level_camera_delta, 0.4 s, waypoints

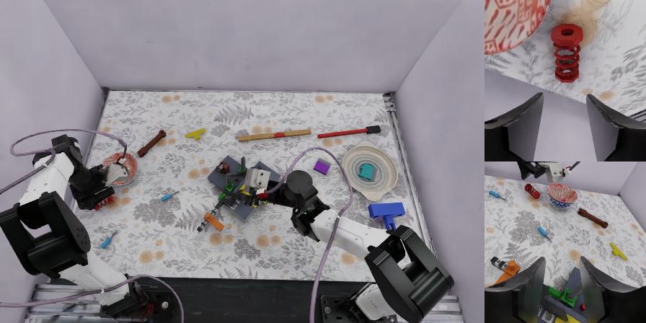R -39 710 296, -98 1 22, 21 -27 94, 38. L -475 846 303, -1 100 1, 52 2 -86, 49. Camera 909, 0 89 46, 100 0 0

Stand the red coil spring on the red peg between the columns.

R500500500500500500499 L505544501500501499502
